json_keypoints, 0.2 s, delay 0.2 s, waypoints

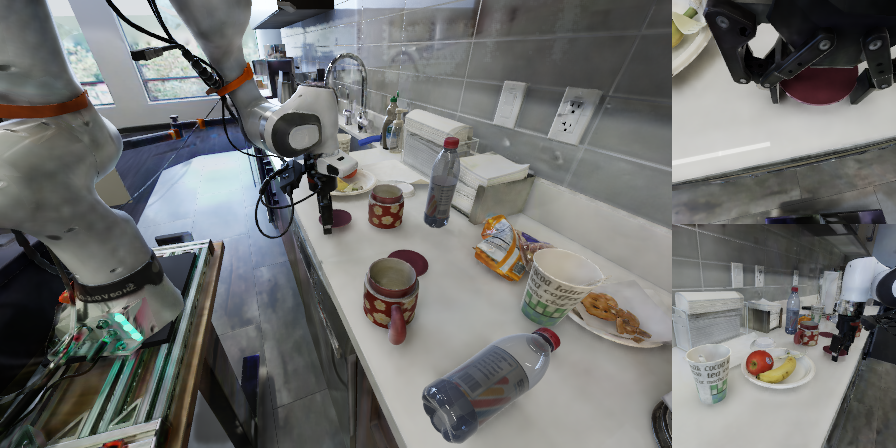R 411 162 1, 0 0 -100, -9 -100 0, 84. Camera 316 -445 412, 17 81 -56, 97 -22 -4
{"arm": {"points": [411.0, 162.2, 120.8, 415.6, 214.4, 0.9, 405.9, 110.4, 0.7]}}

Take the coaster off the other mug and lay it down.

{"arm": {"points": [409.5, 162.2, 121.6, 414.3, 215.6, 1.3, 403.6, 107.7, 1.9]}}
